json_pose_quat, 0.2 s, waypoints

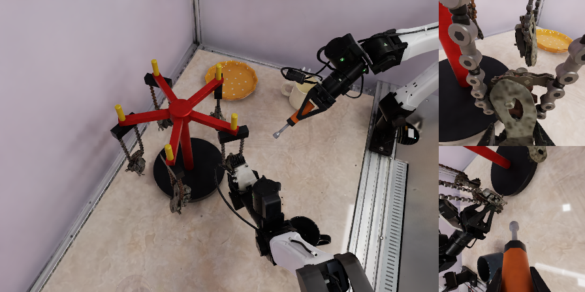R 264 -182 204, 46 60 -65, -2 -73 -69, 24. L 371 7 107, 69 -64 -33, -64 -76 13, 36. Camera 242 413 885, 23 -50 -83, -91 -41 0
{"right": {"position": [0.264, -0.182, 0.204], "rotation": [0.357, -0.904, 0.094, -0.217], "gripper": 0.024}, "left": {"position": [0.371, 0.007, 0.107], "rotation": [0.247, 0.778, -0.244, 0.524], "gripper": 0.036}}

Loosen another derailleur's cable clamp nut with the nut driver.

{"right": {"position": [0.275, -0.162, 0.204], "rotation": [0.369, -0.896, 0.092, -0.229], "gripper": 0.000}, "left": {"position": [0.360, -0.005, 0.114], "rotation": [0.328, 0.788, -0.187, 0.487], "gripper": 0.000}}
